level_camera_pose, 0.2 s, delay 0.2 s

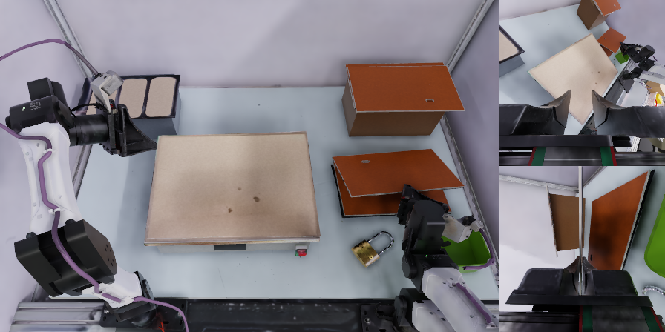R 388 823 449, 43 33 84, 1 93 -37, 5. L -231 639 475, 77 44 46, 63 -45 -63, 42. Camera 937, -1 84 54, 100 2 0
R597706362543533584501593463005 L442660369577544546563455437042

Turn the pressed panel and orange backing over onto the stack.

R597708362543535583499592462000
